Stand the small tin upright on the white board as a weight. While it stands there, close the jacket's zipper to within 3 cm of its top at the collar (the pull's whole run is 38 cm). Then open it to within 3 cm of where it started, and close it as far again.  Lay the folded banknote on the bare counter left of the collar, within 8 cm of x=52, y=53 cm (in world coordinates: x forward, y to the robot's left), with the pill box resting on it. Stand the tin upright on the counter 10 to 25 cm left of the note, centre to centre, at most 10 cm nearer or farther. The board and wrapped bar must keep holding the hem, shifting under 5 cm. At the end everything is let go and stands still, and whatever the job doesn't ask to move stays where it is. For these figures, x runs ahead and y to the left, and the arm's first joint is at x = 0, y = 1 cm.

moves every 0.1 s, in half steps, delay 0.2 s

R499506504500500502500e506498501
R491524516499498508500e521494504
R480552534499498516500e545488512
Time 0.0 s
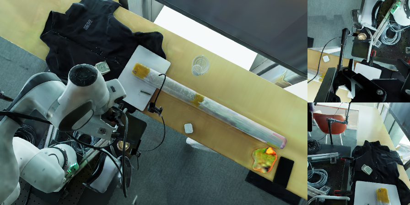C582 R457758270502596473403509524089e373689202

R465584553499498527500e573480523
R450614570496500535500e599474541
R435638579491502540500e613472565
R418652578483504544500e620472590
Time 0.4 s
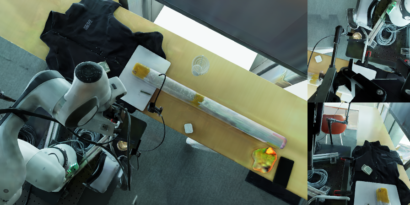C582 R453766273495596472402501522089e378688204

R404658568477508541500e612476616
R398660553468512536500e598482637
R396654533462514527500e574488653
R401646516458518518500e547496662
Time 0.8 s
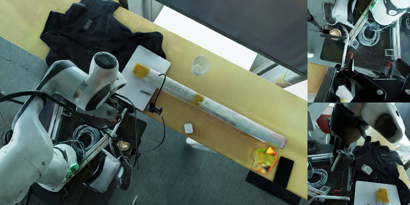C582 R440788283473590465405481522089e394685215

R414632499456520506500e519504665
R430618486457520496500e492510660
R449600479459520487500e470514648
R465584476462518482500e455518632
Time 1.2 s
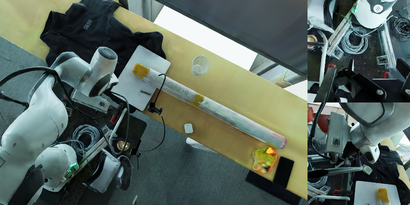C582 R424809285461578451409476533089e402684235

R478568478468518479500e447520613
R489554482475516476500e439520592
R498540486481514475500e438518572
R503528491486510478500e446514550
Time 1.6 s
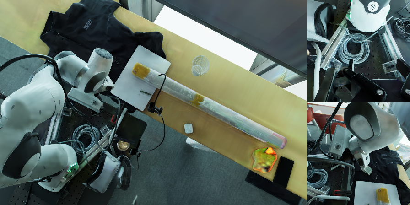C582 R417821281462570440411488543089e398686253

R504516497493506485500e465510533
R504510501496506491500
R503506504499506494500
R501504504501506496500
